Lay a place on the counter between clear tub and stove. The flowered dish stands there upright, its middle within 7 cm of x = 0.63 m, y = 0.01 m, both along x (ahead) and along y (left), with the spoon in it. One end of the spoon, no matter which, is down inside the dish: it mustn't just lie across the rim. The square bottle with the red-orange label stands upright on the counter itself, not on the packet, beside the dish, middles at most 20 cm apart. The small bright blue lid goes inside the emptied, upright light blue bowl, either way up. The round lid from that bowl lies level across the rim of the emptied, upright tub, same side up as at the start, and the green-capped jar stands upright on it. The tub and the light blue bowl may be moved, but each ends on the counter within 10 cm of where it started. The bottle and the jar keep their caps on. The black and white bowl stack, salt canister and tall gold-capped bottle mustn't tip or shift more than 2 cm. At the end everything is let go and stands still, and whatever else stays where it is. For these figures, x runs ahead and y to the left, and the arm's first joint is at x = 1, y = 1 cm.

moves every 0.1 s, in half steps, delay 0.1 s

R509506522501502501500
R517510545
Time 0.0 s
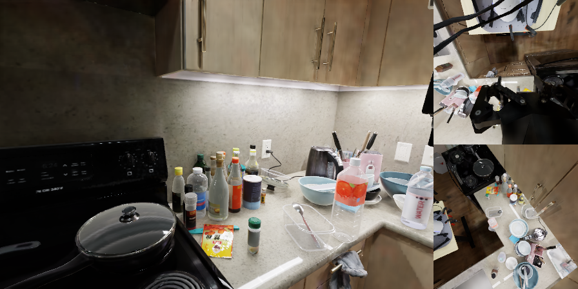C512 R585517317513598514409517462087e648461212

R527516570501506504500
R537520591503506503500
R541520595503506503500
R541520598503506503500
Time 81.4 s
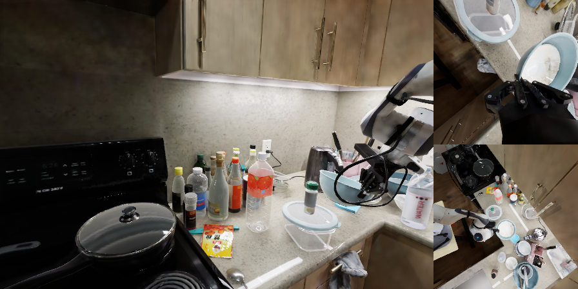C512 R641589432473591530510472595004e625470317

R522452480513520537496
R517452489515520540496
R518452502516518535496
R522454507515518537496
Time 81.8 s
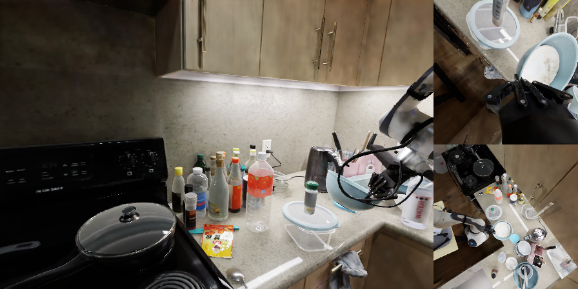C512 R641589424460586533522473594004e629466313

R521454514515518540496
R522454521516516535496
R525456524517518539496
R524458526518518543496
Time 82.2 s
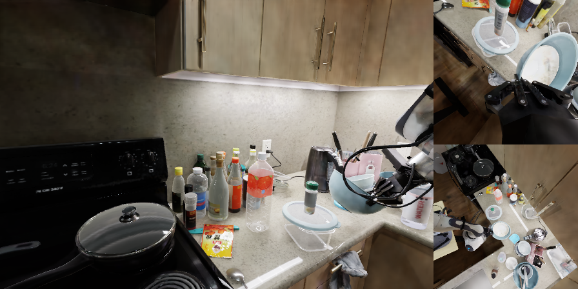C512 R640589420449578537531477592004e633465312

R526458531516516535496
R530462535517516536496
R529466541518518538496
R528470542517518536496
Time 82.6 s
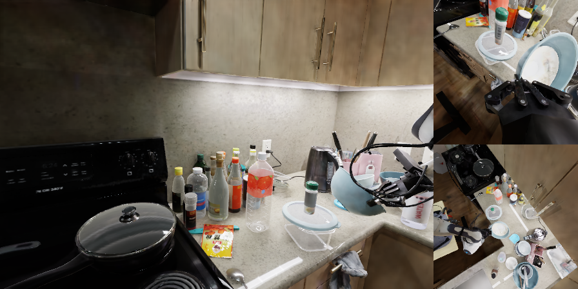C512 R638588417438567541538481590004e637465312

R534476542516516532496
R539476545515514522496
R539474548512512513496
R542472551512510508496
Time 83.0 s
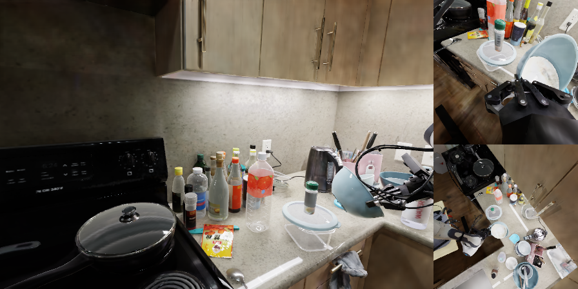C512 R636588416431557544544485589004e640467313

R540468553513510505496
R540468553513510505496
R542468551513510505496
R539472545511508503496
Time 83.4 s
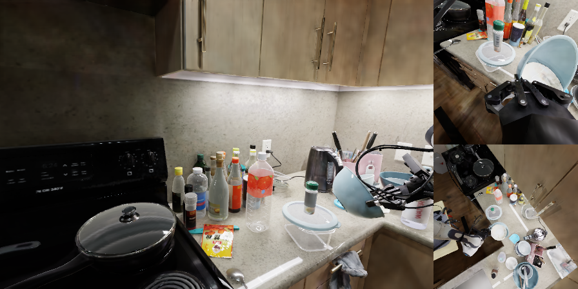C512 R637587417431556546545484588004e641467314

R530482535508506503496
R518494522
R504502510
R496506501
